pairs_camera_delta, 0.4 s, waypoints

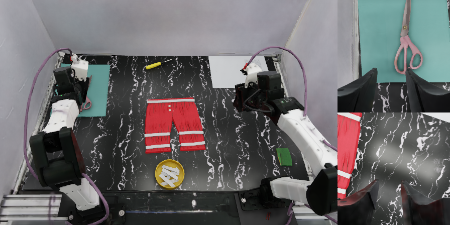R 271 -43 938, -29 -25 93, 94 -28 21, 34. L -377 -86 990, -22 -36 91, 93 20 30, 41. Camera 945, 2 -53 -85

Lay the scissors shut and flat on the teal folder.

R: position x=+0 y=+1 z=+0 rotation rx=+0.2 ry=-0.1 rz=+0.1 grip=-1 | L: position x=+0 y=+0 z=-6 rotation rx=-0.7 ry=+2.1 rz=-0.5 grip=+1
